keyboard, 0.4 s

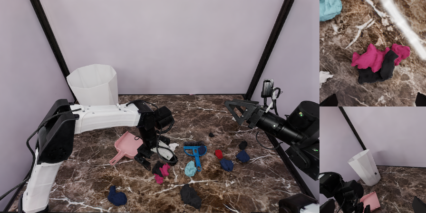R 233 347 417, -72 -9 69, 58 47 67, 95. L -24 608 375, 16 98 -13, -62 0 -78, 94. Camera 676, -1 65 76, 100 1 0

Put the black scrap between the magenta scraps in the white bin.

L> d10 f30 s1 l2
